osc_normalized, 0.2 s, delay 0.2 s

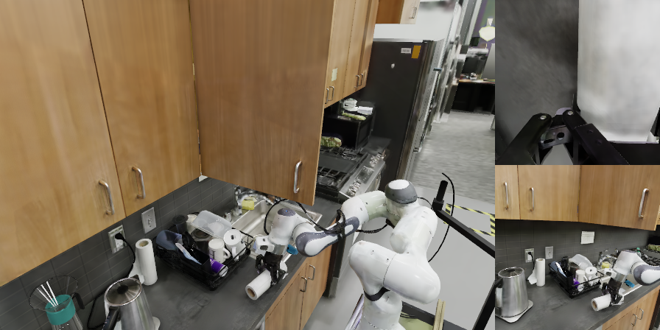R 449 -10 43, 12 24 -96, -99 11 -9, 61. Camera -61 814 1038, 54 -73 -42, -81 -59 0

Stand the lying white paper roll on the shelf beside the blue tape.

[0.116, -0.073, 0.088, -0.081, -0.097, 0.050, 0.53]
